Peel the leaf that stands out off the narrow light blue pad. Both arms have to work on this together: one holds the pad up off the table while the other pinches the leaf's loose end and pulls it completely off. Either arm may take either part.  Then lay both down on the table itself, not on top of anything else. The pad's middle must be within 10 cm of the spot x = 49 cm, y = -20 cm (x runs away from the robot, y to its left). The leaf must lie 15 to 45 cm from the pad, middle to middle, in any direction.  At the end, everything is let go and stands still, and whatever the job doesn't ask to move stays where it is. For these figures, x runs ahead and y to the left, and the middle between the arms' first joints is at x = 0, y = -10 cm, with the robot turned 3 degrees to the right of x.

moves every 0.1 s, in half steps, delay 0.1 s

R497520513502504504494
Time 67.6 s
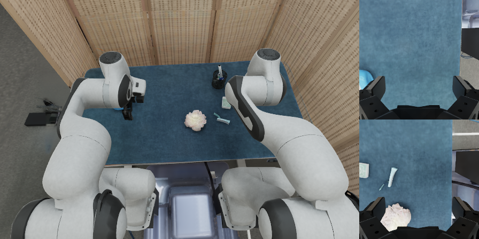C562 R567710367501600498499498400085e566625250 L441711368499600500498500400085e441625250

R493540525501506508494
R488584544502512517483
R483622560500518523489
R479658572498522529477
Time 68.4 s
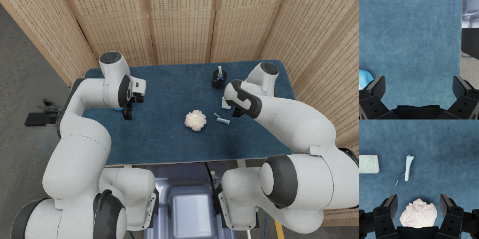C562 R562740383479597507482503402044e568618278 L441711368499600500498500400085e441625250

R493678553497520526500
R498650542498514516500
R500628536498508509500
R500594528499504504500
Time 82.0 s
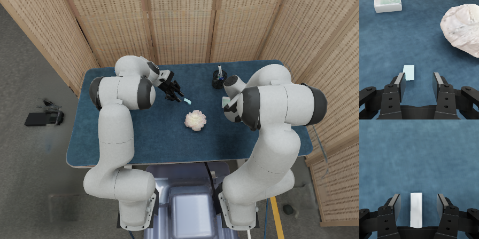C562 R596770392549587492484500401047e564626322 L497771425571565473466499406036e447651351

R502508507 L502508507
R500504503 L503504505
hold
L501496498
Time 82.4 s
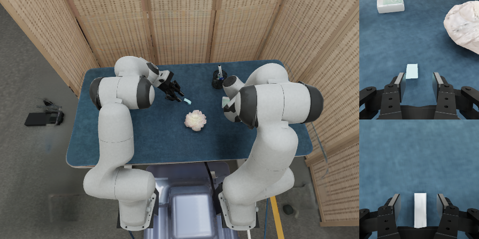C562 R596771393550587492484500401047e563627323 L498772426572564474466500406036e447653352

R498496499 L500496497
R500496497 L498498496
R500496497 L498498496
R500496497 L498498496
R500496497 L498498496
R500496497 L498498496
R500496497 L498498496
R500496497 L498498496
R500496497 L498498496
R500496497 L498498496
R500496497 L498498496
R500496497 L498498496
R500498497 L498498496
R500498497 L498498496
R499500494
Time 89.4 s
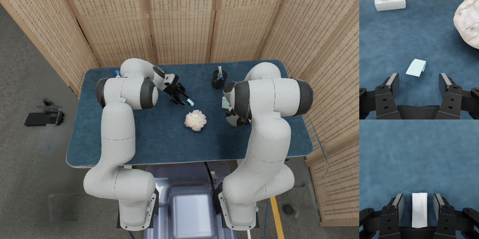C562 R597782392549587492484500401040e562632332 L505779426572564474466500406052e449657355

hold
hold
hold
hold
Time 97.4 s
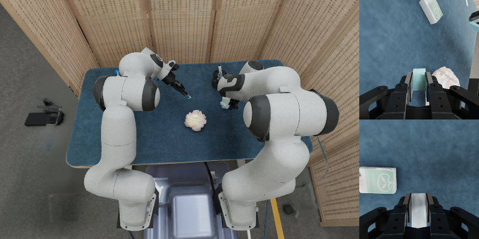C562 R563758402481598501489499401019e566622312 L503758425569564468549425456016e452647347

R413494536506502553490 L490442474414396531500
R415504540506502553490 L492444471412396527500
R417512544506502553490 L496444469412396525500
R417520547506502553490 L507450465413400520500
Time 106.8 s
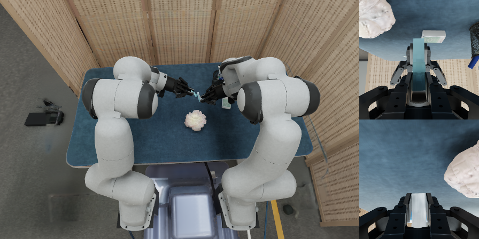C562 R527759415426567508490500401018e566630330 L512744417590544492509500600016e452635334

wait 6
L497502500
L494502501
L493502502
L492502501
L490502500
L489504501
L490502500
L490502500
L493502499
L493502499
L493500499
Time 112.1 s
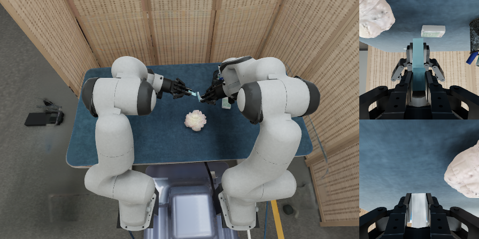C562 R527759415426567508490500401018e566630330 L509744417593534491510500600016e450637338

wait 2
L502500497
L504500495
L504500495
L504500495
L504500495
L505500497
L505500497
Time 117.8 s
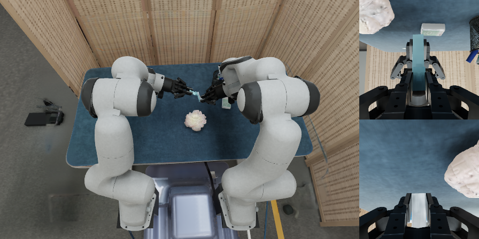C562 R527759415426567508490500401018e566631330 L511743417593537492508500600016e451636336

L495506493501502511500
L495506493501502511500
L492508494501502511500
L492506494501502511500
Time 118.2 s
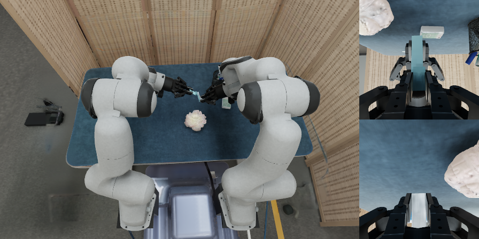C562 R527759415426567508490500401018e566631330 L511743417592539492509500600016e451635335

L492506494500502510500
L494506495500502510500
L495508493501502508500
L495508493501502508500
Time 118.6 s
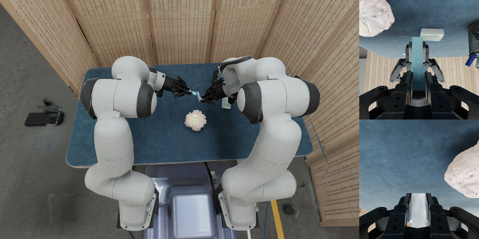C562 R527759415426567508490500401018e566631330 L510743417590543492509500600016e451634334

L497506495501500506500
L498504496
hold
L501500498
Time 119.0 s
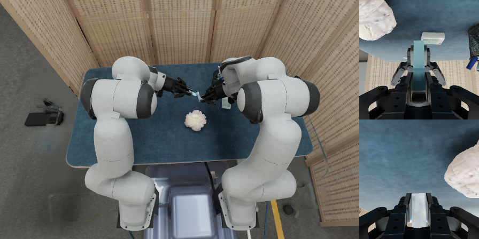C562 R527759415426567508490500401018e566631330 L510743416589544492509500600016e452634333

hold
hold
L504498501
L504498501
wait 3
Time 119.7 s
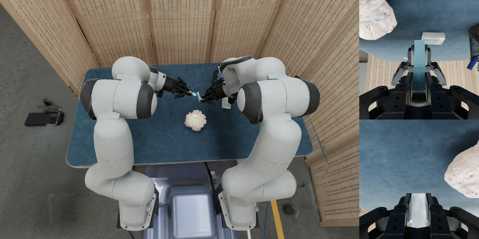C562 R527759415426567508490500401018e566631330 L511743416589545492509500600016e452634333

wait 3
L502502501
L502504501
L502504501
L502506501
L502508501
L502508501
L503508500
L504506501
L504506501
L506504502
L504504501
L503504502
L502504504
L502502504
L502502504
L502502504
L502502504
L502502504
L502502504
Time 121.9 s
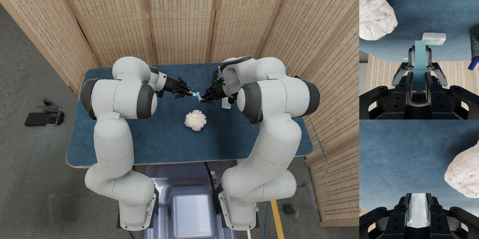C562 R527759415426567508490500401018e566631330 L511744416589545492509500600016e452634333

L502500504
L501498506
L499498504
L499498504
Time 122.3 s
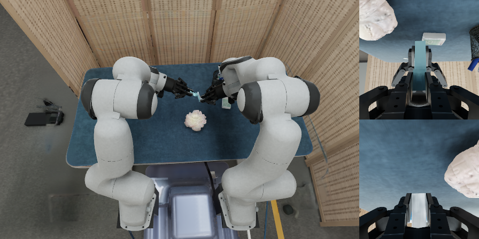C562 R527759415426567508490500401018e566631330 L511744416589545492509500600016e452634333

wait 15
L501498498499502507500
L502498497502502514500
L502498497501502521500
L503496492502502527500
L504488488500502528500
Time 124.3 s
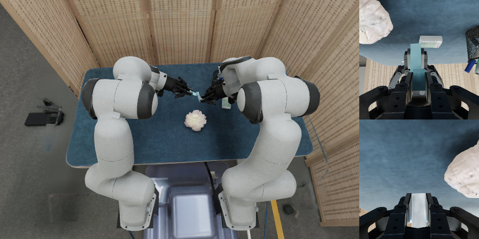C562 R527759415426567508490500401018e566631330 L511745418587549493509498600016e453634333

L503482487500500528500
L501480486499500530500
L500482484499500530500
L498484483499498530500
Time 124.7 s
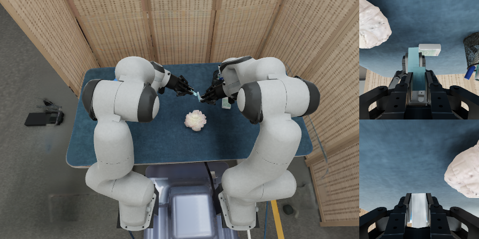C562 R527759415426567508490500401018e566631330 L512744419580560494510498600016e454632330

L496486482499498530500
L495486481500498528500
L495486478499498527500
L492486478499498520500
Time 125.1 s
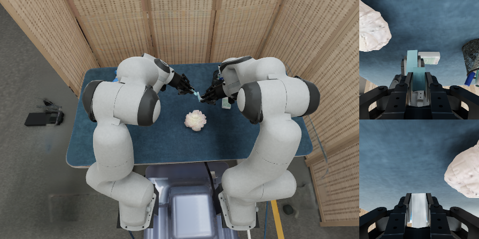C562 R527759415426567508490500401018e566631330 L513743419572569495510497599016e455630327

L492486478497498513500
L489488479497498508500
L487490477498498506500
L489490479498498506500
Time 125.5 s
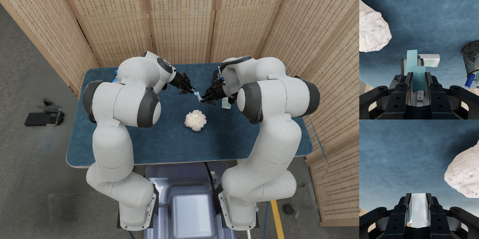C562 R527759415426567508490500401018e566631330 L513743419571571495510498600016e456629325

L489490479498498506500
L492490481498498506500
L496490486
L499494492
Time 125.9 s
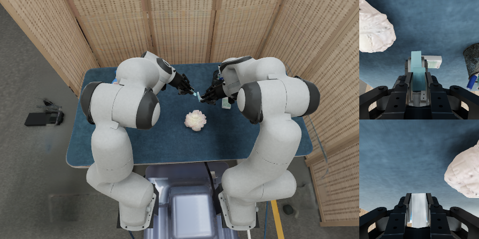C562 R527759415426567508490500401018e566631330 L512742417569572495509499600016e455628324

hold
L499504502
L499506504
L499506504
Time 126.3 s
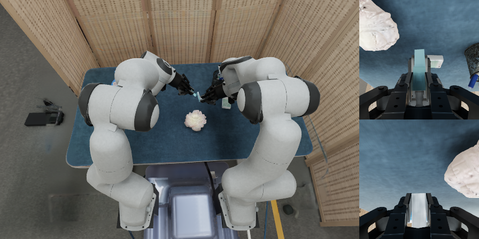C562 R527759415426567508490500401018e566631330 L512741416569572495509499600016e455628322

L501504506
L502504504
L502504504
L502504504
L502504504
L502504504
L502504504
L502504504
L503502505
L502500507
L503498505
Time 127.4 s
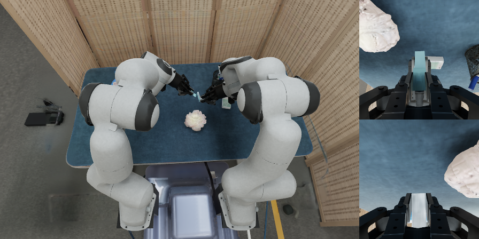C562 R527759415426567508490500401018e566631330 L512742416569573495509499600016e455628323

L502498504
hold
hold
hold
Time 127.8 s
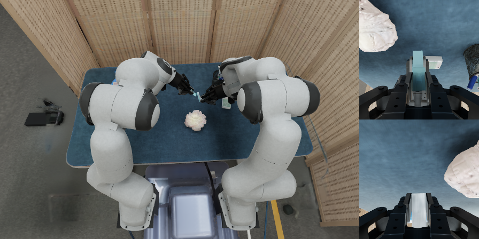C562 R527759415426567508490500401018e566631330 L512742417568573495509499600016e455628323

hold
L500500497
L498502496499502502500
L498502496
L497502495499500504500
L498502496
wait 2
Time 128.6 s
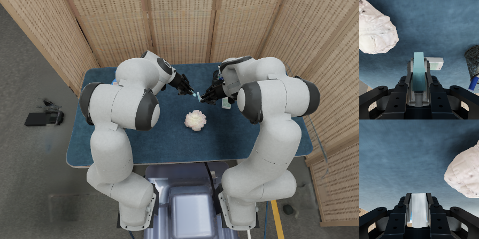C562 R527759415426567508490500401018e566631330 L511742416568573494510499600016e455628323

hold
hold
hold
hold
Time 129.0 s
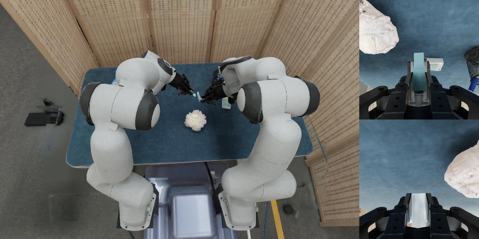C562 R527759415426567508490500401018e566631330 L512742416567574494509499600016e455628323

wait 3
L498498499
L498496499
L498494499
L500494497
L501492498501500496500
L501492498501500493500
L504490498499500492500
L504490498500500490500
L504490498500500487500
L507488498498500486500
L504490498500500487500
L502492501500502490500
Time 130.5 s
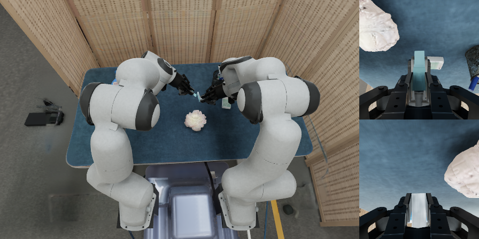C562 R527759415426567508490500401018e566631330 L512742416569572494508501600016e455628323

L502494501502502491500
L502494501503502492500
L500496503502502494500
hold
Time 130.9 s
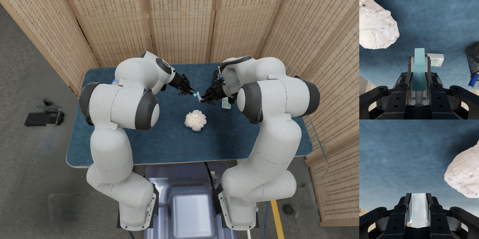C562 R527759415426567508490500401018e566631330 L512741416571570494509500600016e455628323

hold
hold
hold
hold
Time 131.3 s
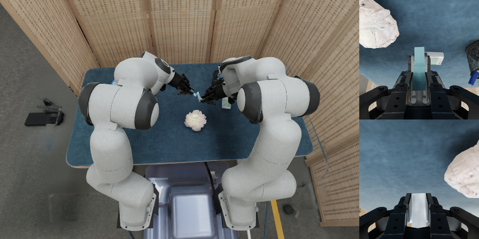C562 R527759415426567508490500401018e566631330 L512741416571570494509499600016e454628323

hold
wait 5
L499502502499500494500
L496500502499500489500
L494502501498500483500
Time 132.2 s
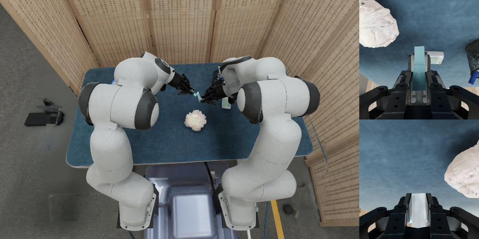C562 R527759415426567508490500401018e566631330 L512740416573568494509499600016e454628324

L493502502498500483500
L496504502498500486500
L499506502499500492500
L502506501499502494500
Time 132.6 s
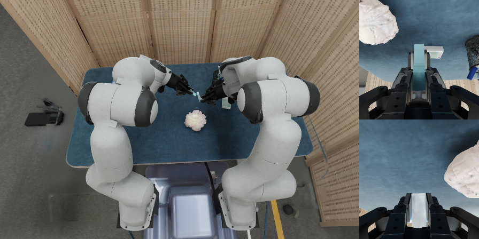C562 R527759415426567508490500401018e566631330 L511741416578562494509499600016e453629326

L504504501499502494500
L504504501499502494500
L503504502499500494500
L502506504499500494500
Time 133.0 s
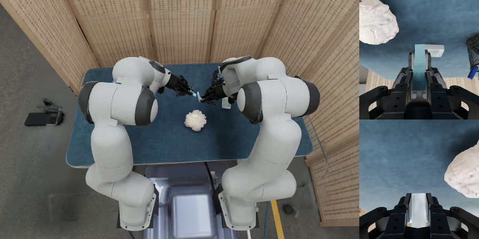C562 R527759415426567508490500401018e566631330 L511742416580560493509499600016e453630327

L502506504499500494500
L500506503499502494500
L500506503499502494500
L502504504499502494500
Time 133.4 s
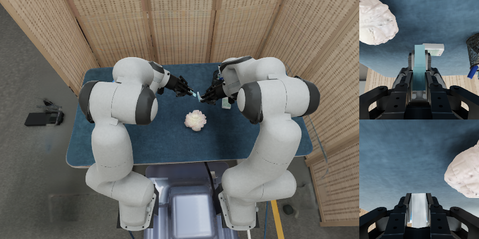C562 R527759415426567508490500401018e566631330 L511743416581558493509499600016e453630328

L503504505499500494500
L503502505499500492500
L502500504499502489500
L499498504498502486500
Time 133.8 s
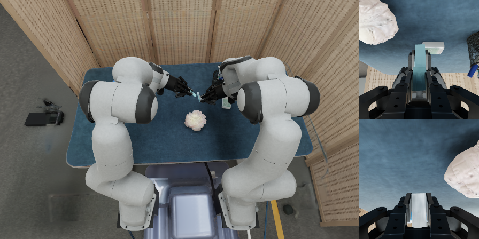C562 R527759415426567508490500401018e566631330 L511743415583555493509499600016e453631329

L498498506497502485500
L499498507497500485500
L499498507498500486500
L502498507498502486500
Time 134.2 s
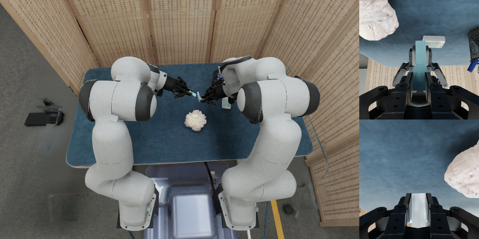C562 R527759415426567508490500401018e566631330 L510742416588547493508500600016e451632331

L503498505498502486500
L502498507498502486500
L501498506498502486500
L501498506498502486500
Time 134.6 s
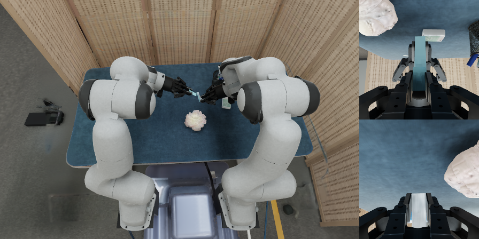C562 R527759415426567508490500401018e566631330 L510741416591541492509500600016e451634333

L501498506497502485500
L502500504497502490500
L505504504
L508504503
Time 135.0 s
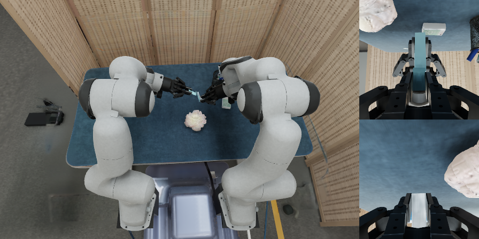C562 R527759415426567508490500401018e566631330 L509741416593536492509500600016e450635335

L510504503
L510502503500502500500
L509504502
L508506503500500503500
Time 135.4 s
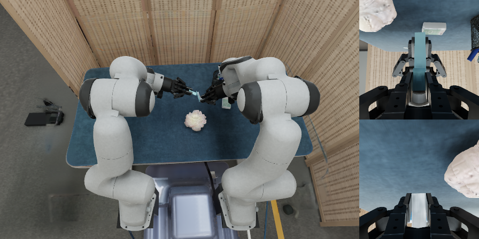C562 R527759415426567508490500401018e566631330 L510741416593535491509500600016e450635335

L508506503
L508508503
L509510502501500506500
L509510502501500506500
L509510502501500506500
L509510502501500506500
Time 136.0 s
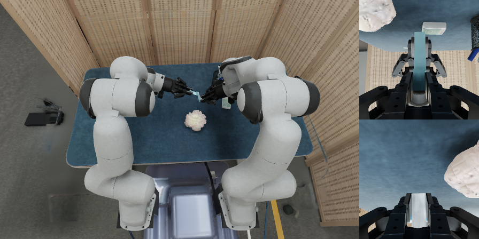C562 R527759415426567508490500401018e566631330 L511742416593536492509500600016e450635335

L510510500499500507500
L510510500501500506500
L510510500
L508508499
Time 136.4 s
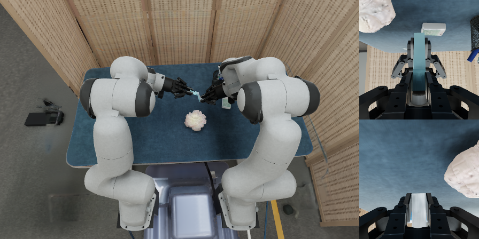C562 R527759415426567508490500401018e566631330 L511742416593536492509500600016e450635335

L507508501
L507508501
L507508501
L507506501
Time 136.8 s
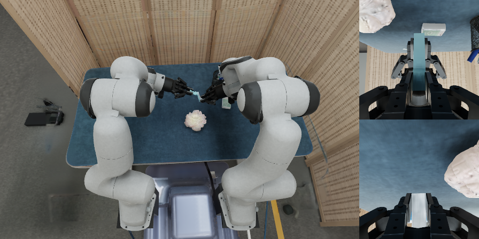C562 R527759415426567508490500401018e566631330 L512742416593537492509499600016e450635335

L506504499
hold
hold
L496500502
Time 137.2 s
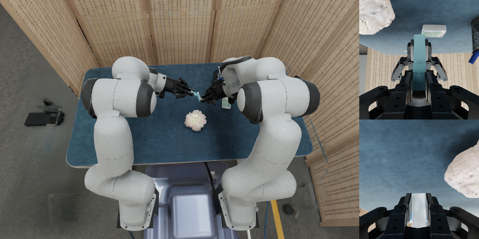C562 R527759415426567508490500401018e566631330 L513743416592538492509499600016e451635335

L496500502
hold
hold
hold
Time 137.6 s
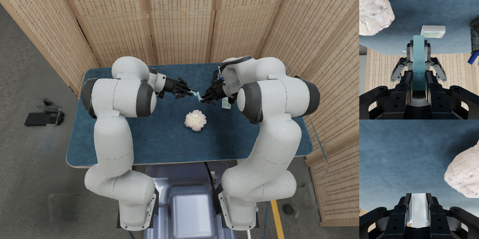C562 R527759415426567508490500401018e566631330 L512743416592538492509499600016e451635335

hold
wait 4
L494500501
L490502503
L478504503
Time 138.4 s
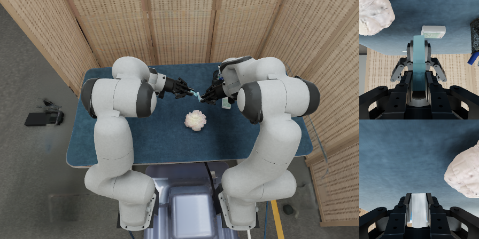C562 R527759415426567508490500401018e566631330 L511743416592538492508500600016e451635335

L466508504
L451510504
L435510505
L422510505
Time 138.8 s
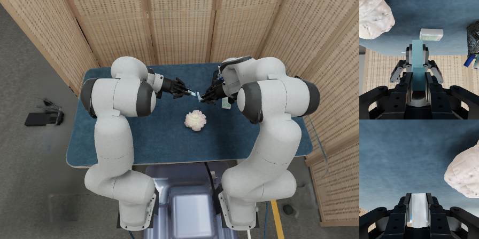C562 R527759415426567508490500401018e566631330 L505744418592538494506501600016e449636336

L415510504503506500500
L428508501503508500500
L444506499504508501500
L468504495504508501500
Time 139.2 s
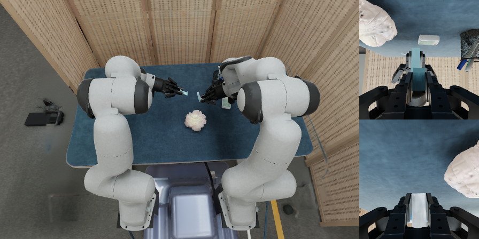C562 R527759415426567508490500401018e566631330 L495745419592538494506502600016e447637338

L485504493506508499500
L493502489506508499500
L495502491506508499500
L495502491504508501500
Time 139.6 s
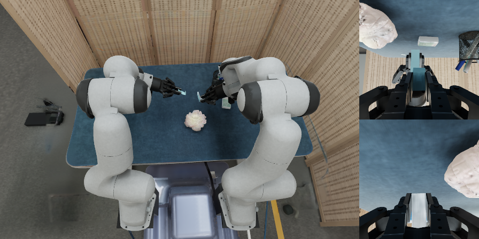C562 R527759415426567508490500401018e566631330 L495745419592538494506502600016e446637338

L495502491503508500500
L493502492503506500500
L495500496
L496500499
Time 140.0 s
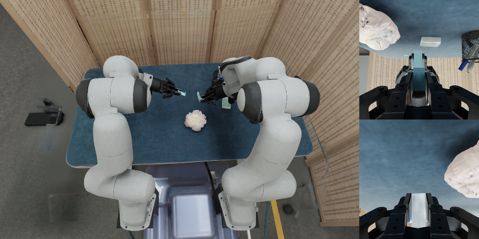C562 R527759415426567508490500401018e566631330 L494746418592538492509500600016e446637338

hold
hold
hold
hold
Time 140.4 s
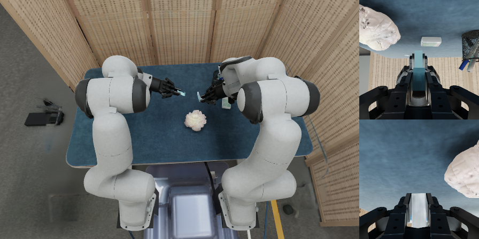C562 R527759415426567508490500401018e566631330 L494746418592538491510499599016e445637339

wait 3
R500498500498500496490 L493500499520510501500
R500496503498500493490 L485500496538518500500
R504492508495502478490 L469496494561530500500
R507486513494504465490 L455494492574536500500
R510484523491508447490 L440490488587542500500
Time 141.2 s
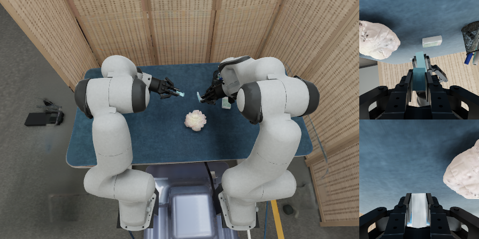C562 R528760416432573505490497401018e565630329 L491747418591541489523474594016e444637339

R509482530490510436490 L433484485594548498500
R507496526490512429490 L429484480602554497500
R505510522490514429490 L427486476608560496500
R506528515490514429490 L433496472613564495500
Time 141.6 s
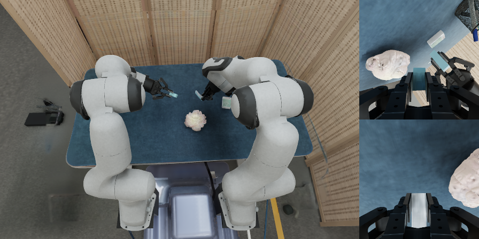C562 R529760419467594500483494402018e558629327 L478748416587547486547428552016e441637338

R509538512490514429490 L438506469615568494500
R512546514489512430490 L451522469616572492500
R509550517489512430490 L461538469616574492500
R508552519486510433490 L474550472614576491500
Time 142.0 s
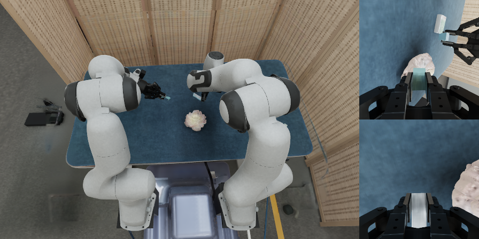C562 R530764418500600496476496403018e550631328 L470751413584551483551414490016e438637338

R508548522486510433490 L483562476613576492500
R507546523488510437490 L492566481609576492500
R507542523490508439490 L497566485604576491500
R507540523491506450490 L499562489597576490500
